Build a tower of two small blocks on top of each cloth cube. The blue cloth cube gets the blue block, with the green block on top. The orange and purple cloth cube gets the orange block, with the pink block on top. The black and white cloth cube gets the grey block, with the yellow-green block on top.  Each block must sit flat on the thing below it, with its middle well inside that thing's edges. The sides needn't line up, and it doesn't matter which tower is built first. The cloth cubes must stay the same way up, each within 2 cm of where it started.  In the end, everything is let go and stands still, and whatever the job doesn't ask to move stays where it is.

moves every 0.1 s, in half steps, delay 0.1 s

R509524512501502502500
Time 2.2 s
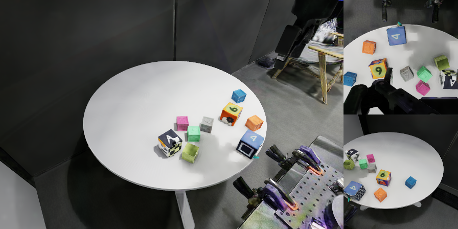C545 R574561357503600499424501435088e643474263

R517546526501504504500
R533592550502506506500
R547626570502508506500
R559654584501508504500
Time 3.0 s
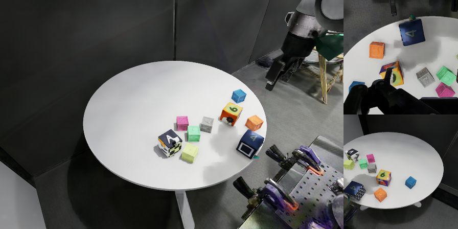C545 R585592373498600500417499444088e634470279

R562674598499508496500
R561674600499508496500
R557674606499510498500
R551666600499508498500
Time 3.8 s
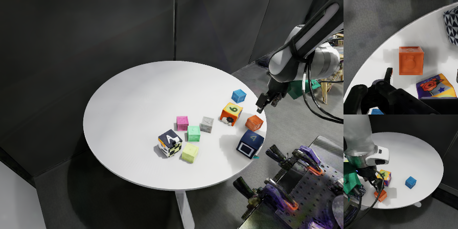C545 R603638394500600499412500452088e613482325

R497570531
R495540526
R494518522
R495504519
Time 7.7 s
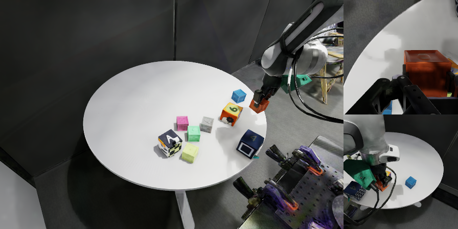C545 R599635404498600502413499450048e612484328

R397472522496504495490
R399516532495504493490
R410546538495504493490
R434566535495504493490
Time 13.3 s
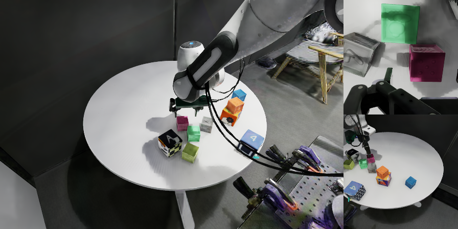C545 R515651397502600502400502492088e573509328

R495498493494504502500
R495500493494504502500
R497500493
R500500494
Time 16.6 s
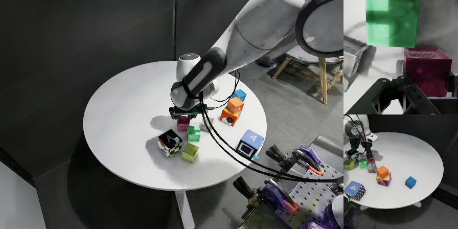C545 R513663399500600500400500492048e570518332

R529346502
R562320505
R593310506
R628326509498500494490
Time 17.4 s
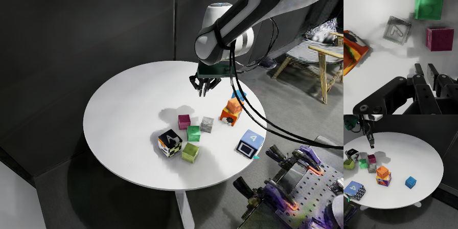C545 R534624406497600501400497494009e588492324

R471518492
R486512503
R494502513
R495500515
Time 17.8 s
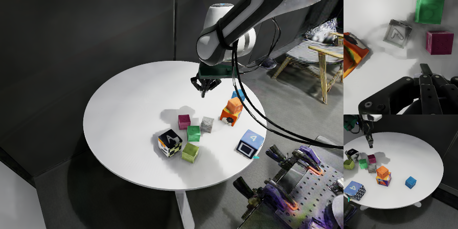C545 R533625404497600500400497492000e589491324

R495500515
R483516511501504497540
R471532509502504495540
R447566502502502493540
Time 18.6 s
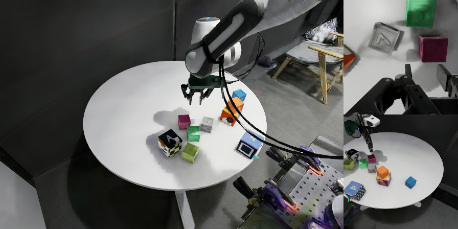C545 R524636402499600500400499492046e581499327

R445584507501502497537
R464562512501502497528
R475546514502502499518
R484526513502502499508
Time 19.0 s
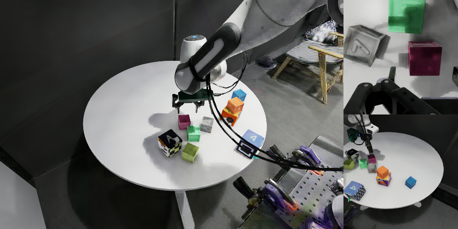C545 R517649401501600500400501492084e575509330

R487512510
R490504506
R491502504
R491502504
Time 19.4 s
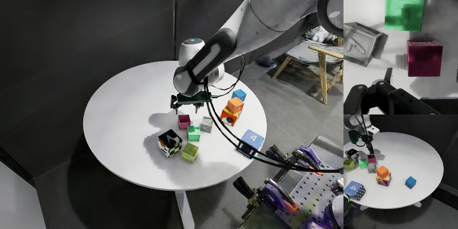C545 R516651402501600500400501492088e573511331

R493502503
R496504501
hold
hold
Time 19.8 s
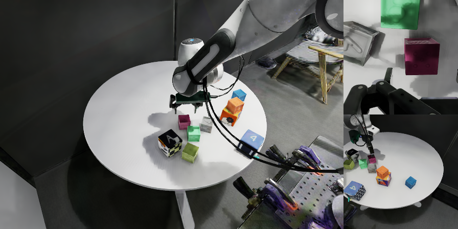C545 R515651402500600501400500493088e573512331

hold
hold
hold
hold
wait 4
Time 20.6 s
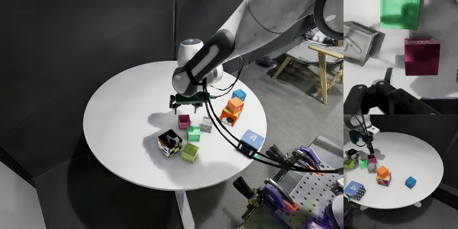C545 R515652402501600501400501493088e573512331

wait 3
R495514498
R492530497500496500500
R487550501
R486566508
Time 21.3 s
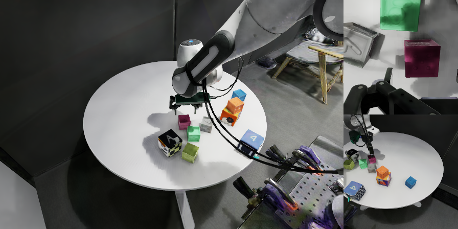C545 R515653402501600500400501492088e573513332

R496566501
R507560495
R507542495
R502524499
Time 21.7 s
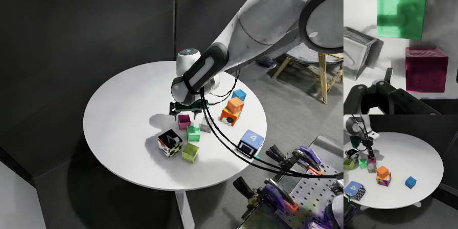C545 R515661400503600499400503491088e571518333

R499510503502500506500
R498504505502500506500
R498502505502500506460
R497502503500500506460
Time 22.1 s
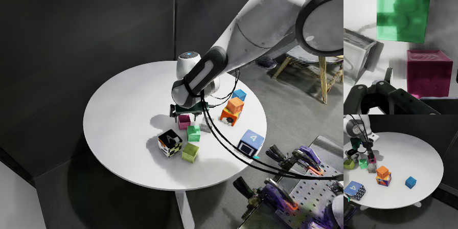C545 R516663400503600500400503491087e570519333

R501502502500500504460
R502502499500498504460
R504502499499498503460
R503500497499498503460
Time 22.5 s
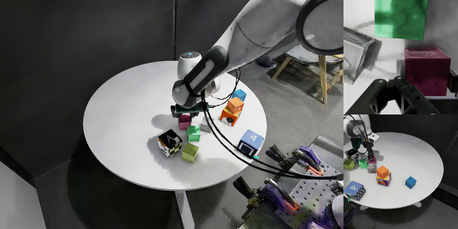C545 R515663401501600500400501492051e571519334

R505476496498498501460
R507452495500498500460
R521404498500498500460
R535360501
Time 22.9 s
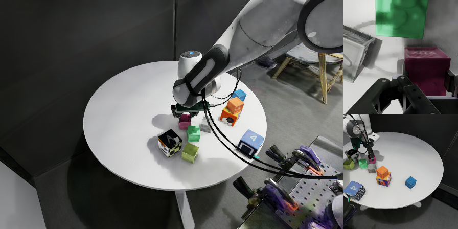C545 R515661401500600501400500491048e572517333

R568330503
R597318500
R629328500494500496490
R650344499494500496490
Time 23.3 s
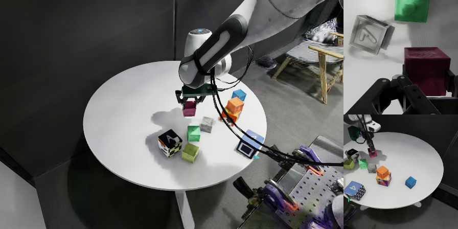C545 R521640405498600502400498491048e579504330

R670372499496500495490
R679392500
R678426498
R672450501
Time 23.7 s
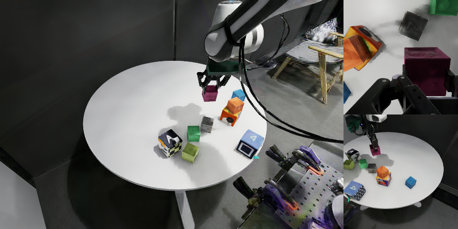C545 R545623409498600501400499493048e593489325

R653482500
R632506502499500496490
R600522501
R576532502
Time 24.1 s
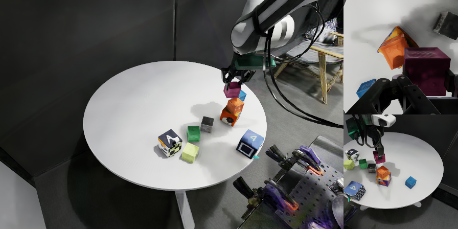C545 R568621411500600500400500493048e602484323

R546530501
R525528503
R509522505
R500518506
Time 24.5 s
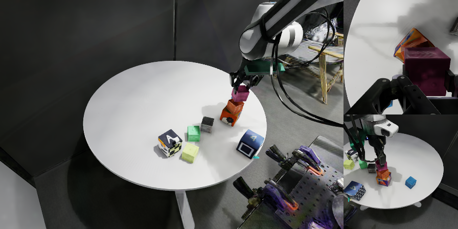C545 R576625410500600500400500493048e604484325

R497514508
R497510508
R497506508
R495504509
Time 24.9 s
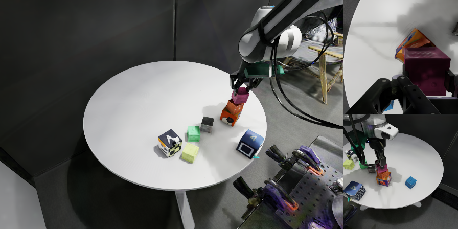C545 R577628410501600500400501493048e603485326

R495502509
R494500507
R495500509
R495500509
R497500508
R497500508
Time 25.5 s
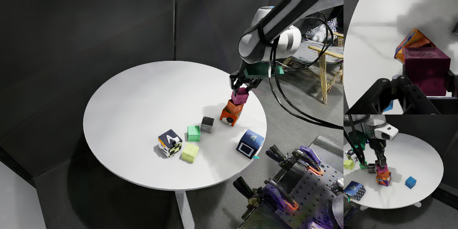C545 R577628410500600500400500493048e603485326

R496500506
R498500505
hold
hold
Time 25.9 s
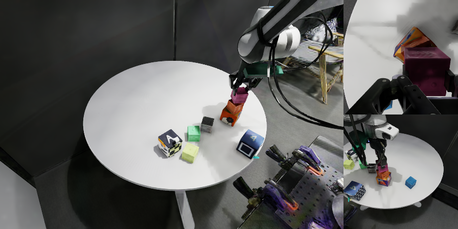C545 R576628411500600501400500493048e603486326

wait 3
R499504496
R496510495
R496512495
R497512497
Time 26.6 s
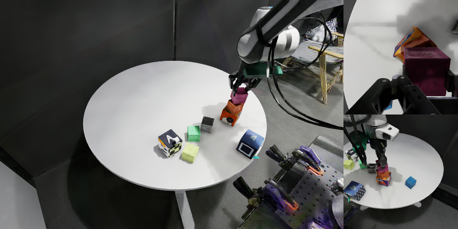C545 R576629411500600500400500493048e602486327

R496510500498500501540
R496506501500500500540
R497502503500500500540
R498498501500500500532
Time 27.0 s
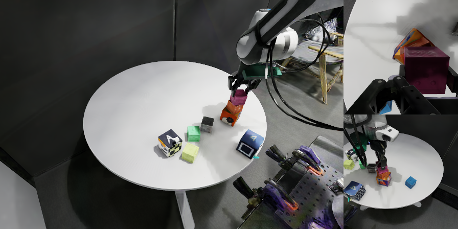C545 R576630411500600500400500493061e602487327

R499474503500498500522
R501452504500498500513
R514424525500492500500
R530400542497486499500
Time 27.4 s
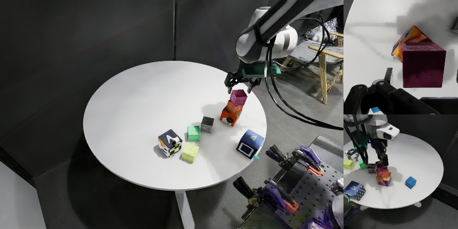C545 R575628413500600500400500492088e602486327

R554416576499476498500
R571442603499470498500
R582504620499466496500
R584556630498464494500
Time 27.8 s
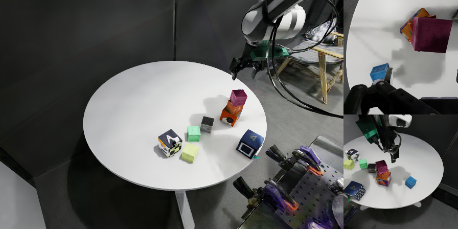C545 R581616424498600501402498481088e606486328

R569608625496466495500
R553640619496468495500
R538646601497474497500
R527638590497478499500
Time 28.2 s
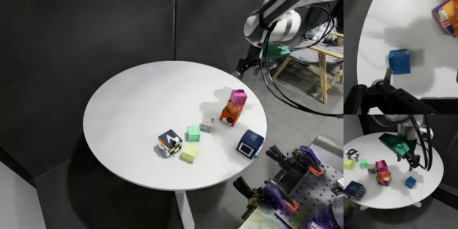C545 R593628440500600500406500465088e607497342

R517616575500484500500
R512594564503488501500
R507568549503492501500
R501548536
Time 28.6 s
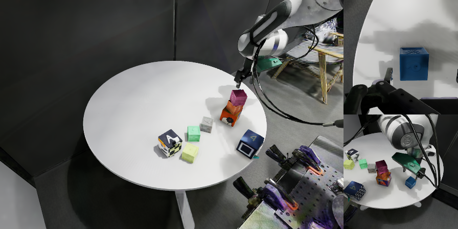C545 R597646449501600498410500457088e607512353

R498524527
R497510520
R498500516
R500496511
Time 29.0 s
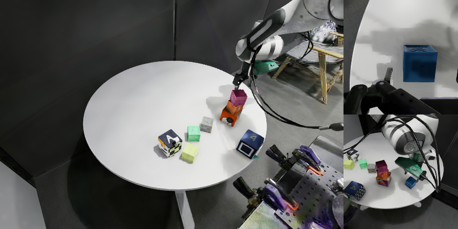C545 R597651452501600498411500455088e607518356

R501496508
R502498506
R501500504
hold
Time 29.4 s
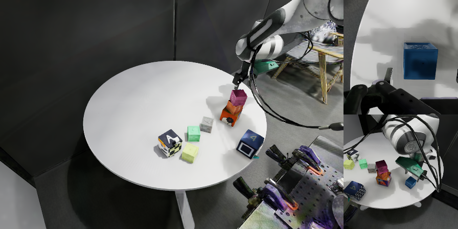C545 R597651452501600499411500455088e607518356

hold
hold
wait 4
R499518509
R497536520
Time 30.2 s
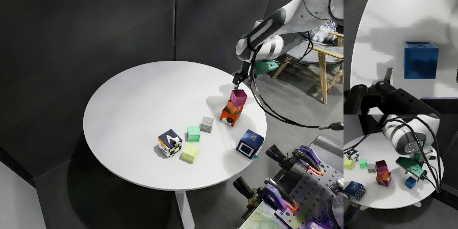C545 R597651453500600499410500455088e607519356

R496556523
R497568525
R500566506
R503554490
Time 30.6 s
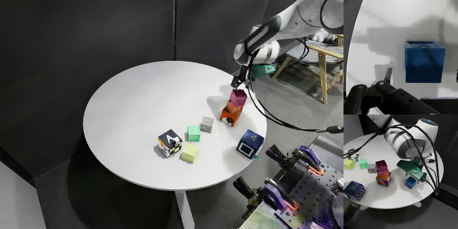C545 R597658454500600499411500455088e607524358

R502532488
R502512493
R500500496
R499494496
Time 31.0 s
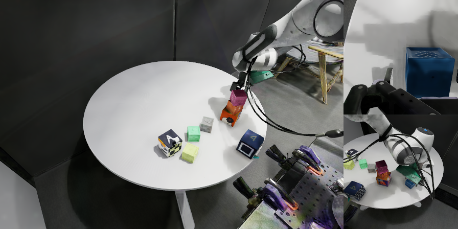C545 R597664453501600499411500455088e607528360

R499494496501502502460
R499492496501502502460
R500492496501502502460
R500492494501502502460
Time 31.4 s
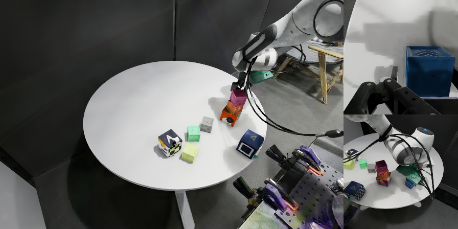C545 R597664454500600500411500455070e607528360

R500492494498500501460
R501492491498500501460
R505472485498500501460
R509450479498500501460
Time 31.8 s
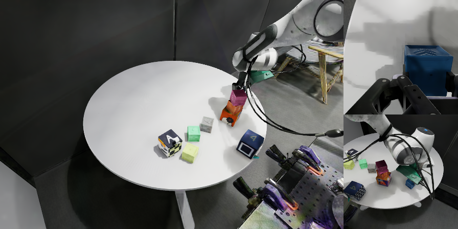C545 R597664454500600500410500456048e607527360

R531422449498500501460
R554402418
R578406381
R594414353
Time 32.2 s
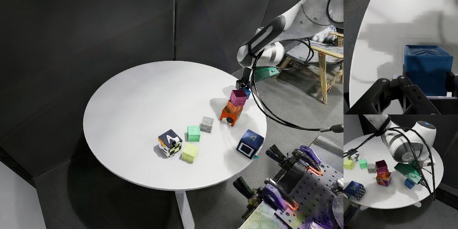C545 R601656449500600500410500456048e609518356

R589424327
R578430312
R549432302
R524430301
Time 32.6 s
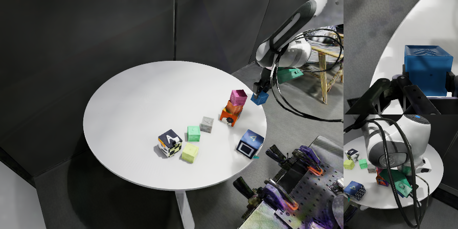C545 R614647428500600499410499456048e615499346

R493430303
R471430307
R441434319
R420438330
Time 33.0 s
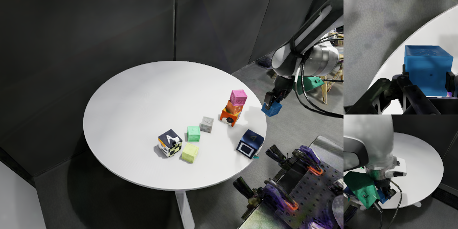C545 R613639400499600498411498455048e617485330

R402448351
R393456372
R397472399506504498490
R405488417506504498490
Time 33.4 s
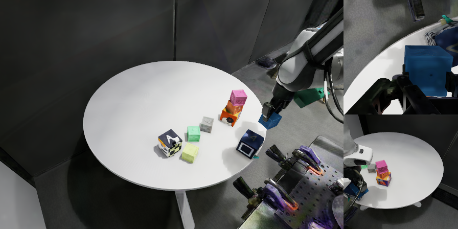C545 R598633377500600498411499454048e616476314

R425512441
R443532460
R467538483
R482544498
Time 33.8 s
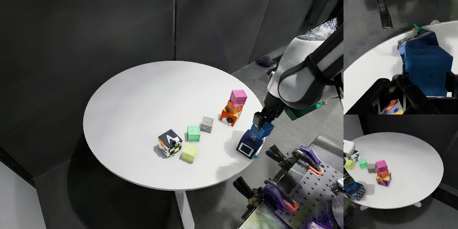C545 R587634366500600499411499454048e614475310

R490538508
R492532512
R491526514
R489520515
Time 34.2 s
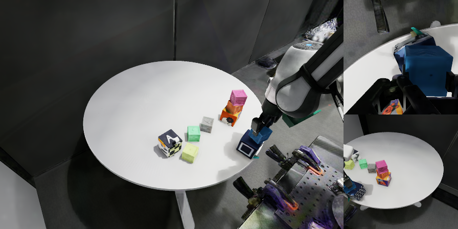C545 R587639364500600500411500454048e611476313

R488516518
R488512520
R488510520
R488508520
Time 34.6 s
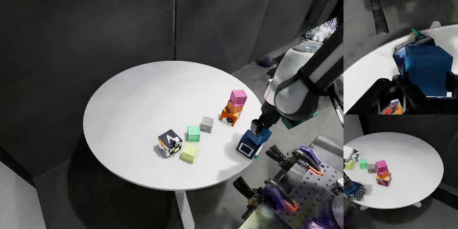C545 R586640364500600500411500454048e610477314

R490508519
R491508516
R494508511
R496506506
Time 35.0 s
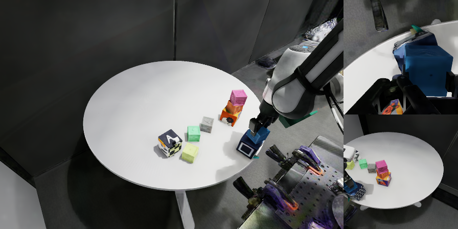C545 R585640366500600500411500455048e609478315

hold
hold
hold
R501496497
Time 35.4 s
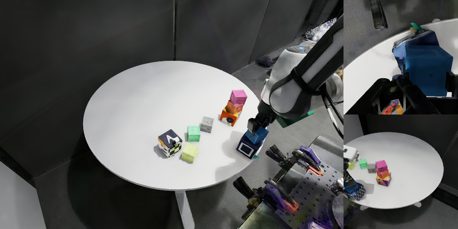C545 R585641366501600500410501456048e608479317

R501496497
R501496497
R501496497
R501496497
R501496497
R501496497
R501496497
R501496497
R501496497
R501496497
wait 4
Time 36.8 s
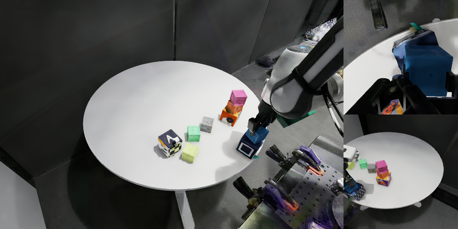C545 R585641366500600500410500456048e609478316

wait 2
R501508502
R500514504
R500516504
R500518504
R500518504498500501540
R500518506498500501540
R500514506500498500540
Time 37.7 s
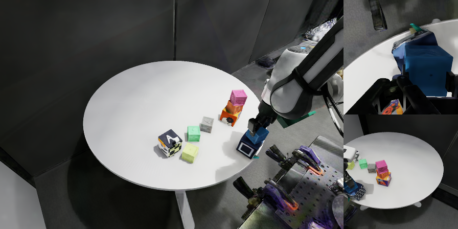C545 R585641366500600500410500456052e609478316

R499512509500498500532
R497486508500498500522
R495458509500498500513
R474428515500502500500
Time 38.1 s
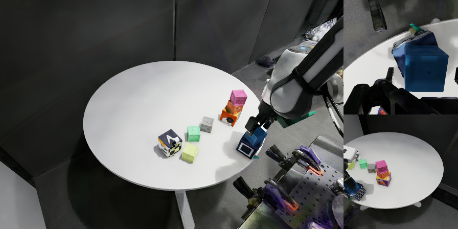C545 R585641366500600500410500457087e609478315

R455402516500506500500
R411420525500516500500
R379446531499524498500
R348492539497530497500
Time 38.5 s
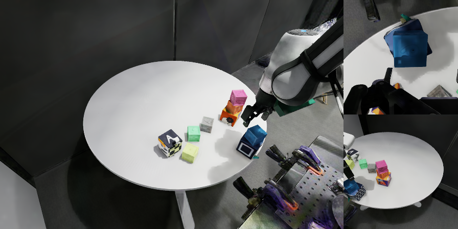C545 R577629369498600501408499462088e612475308

R329530546496534495500
R323566553496536495500
R323594557495538493500
R339610555493534494500
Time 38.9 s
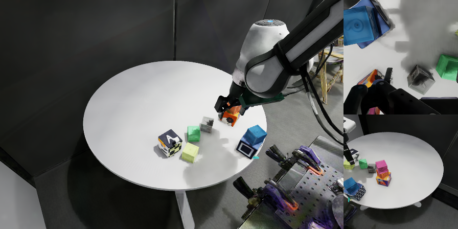C545 R553627373497600502403497478088e604478311

R353618554493532494500
R381612547493526494500
R404606540495522493500
R435588530496514495500
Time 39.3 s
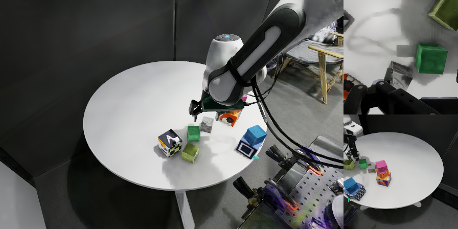C545 R533640379498600501400498493088e588489321

R457574521496510495500
R476552516499506496500
R485534512
R490522508
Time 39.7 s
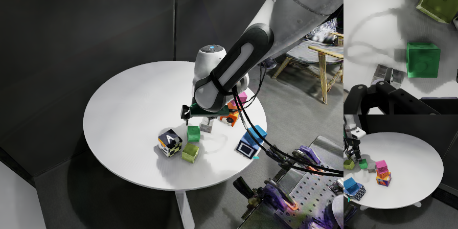C545 R527648381499600500400499497088e582497325

R492518507
R494516507
R496516506
R499514503
